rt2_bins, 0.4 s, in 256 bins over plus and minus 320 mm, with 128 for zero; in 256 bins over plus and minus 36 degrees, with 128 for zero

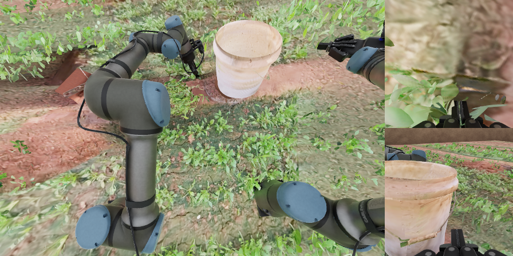R 529 -552 315, 60 74 -31, 78 -63 0, 1. L 702 -85 25, -22 -34 -92, -96 -11 27, 4. Camera 70 -10 775, 37 -1 -93, -11 -99 -3

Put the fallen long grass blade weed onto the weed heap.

0 128 128 128 128 128 128 255 126 131 145 128 128 128 255
